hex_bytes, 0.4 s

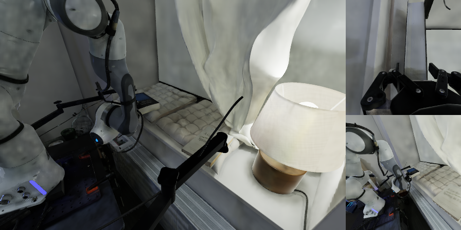R -201 451 816, 35 7 93, 3 -100 7, 74. Camera 537, 0 52 85, 100 0 0

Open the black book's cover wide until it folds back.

8FB7E169383F8087FE281
